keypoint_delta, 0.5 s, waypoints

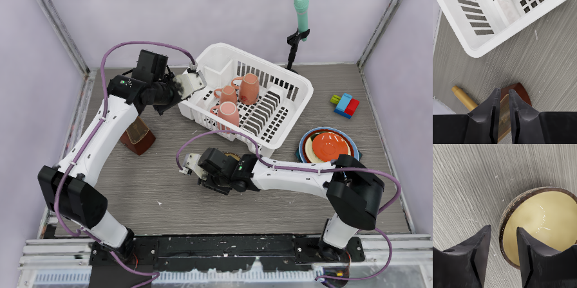R -11 880 370, -39 85 37, 32 -25 91, 32. L -150 701 547, 33 77 55, 41 41 -81, 12. Camera 944, -2 87 50, 100 2 0

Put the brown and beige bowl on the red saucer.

R501504500504501501500505493 L500501500502502496498498503
